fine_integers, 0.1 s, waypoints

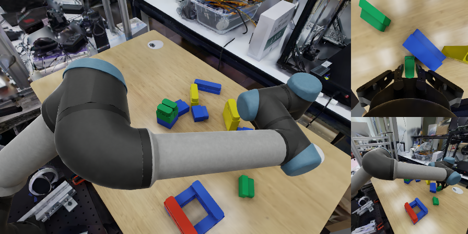R 817 -177 41, 0 0 -100, 17 99 0, 38. Camera 349 -300 671, 35 51 -79, 82 -57 0
81701,-17749,4054,-2646,-31291,-16,3785

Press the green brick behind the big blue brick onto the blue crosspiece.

81667,-17807,4082,-2700,-31283,-18,3839
